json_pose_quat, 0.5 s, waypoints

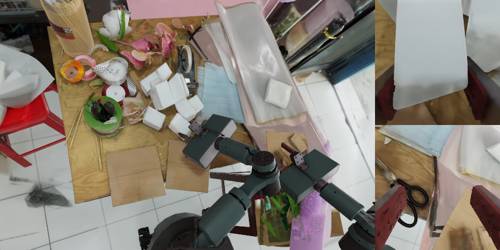R 405 -228 112, 75 16 -64, 32 -94 14, 53. L 541 24 55, 53 32 -79, 59 -80 7, 37. Camera 407 221 721, 21 -28 -94, -24 -94 23
{"right": {"position": [0.405, -0.228, 0.112], "rotation": [0.005, -0.889, -0.178, -0.423], "gripper": 0.053}, "left": {"position": [0.541, 0.024, 0.055], "rotation": [0.068, -0.895, -0.305, -0.318], "gripper": 0.037}}

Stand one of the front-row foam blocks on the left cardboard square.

{"right": {"position": [0.404, -0.230, 0.109], "rotation": [0.002, -0.890, -0.176, -0.420]}, "left": {"position": [0.527, 0.032, 0.074], "rotation": [0.079, -0.884, -0.337, -0.314], "gripper": 0.029}}
